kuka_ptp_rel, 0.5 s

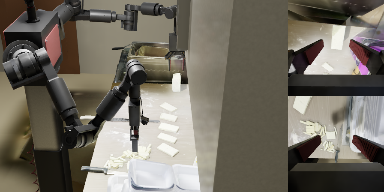R joints -69 61 127 -112 45 143 15, 441 -431 143, 1 2 -100, 1 -100 -2, 86. L joints 10 59 -35 -47 -76 96 -130, 631 362 128, 1 0 -100, 100 8 1, 73. Camera 537 -1775 1111, -4 88 -48, 100 5 0

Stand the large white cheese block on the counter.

L: PTP_REL {A1 0.40, A2 1.26, A3 0.84, A4 2.20, A5 0.47, A6 -1.11, A7 1.50}
L: GRIP(73.8)
